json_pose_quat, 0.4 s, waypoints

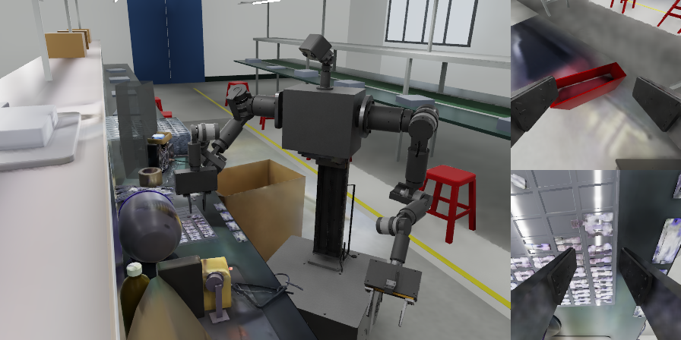R 491 -340 57, 1 0 -100, -74 68 0, 46. L 570 400 -100, 75 1 -66, 0 -100 -1, 86. Base. Head -43 49. Camera 1620 533 730, -82 -45 -34, -48 88 0
{"right": {"position": [0.491, -0.340, 0.057], "rotation": [0.004, -0.402, 0.915, -0.001], "gripper": 0.046}, "left": {"position": [0.570, 0.400, -0.100], "rotation": [0.005, -0.911, 0.002, -0.412], "gripper": 0.086}, "base": [0.000, 0.000, 0.000], "head": [-0.749, 0.849]}

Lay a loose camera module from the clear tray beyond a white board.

{"right": {"position": [0.492, -0.350, 0.056], "rotation": [0.002, -0.401, 0.916, -0.003], "gripper": 0.044}, "left": {"rotation": [0.004, -0.911, 0.001, -0.413]}, "head": [-0.748, 0.848]}
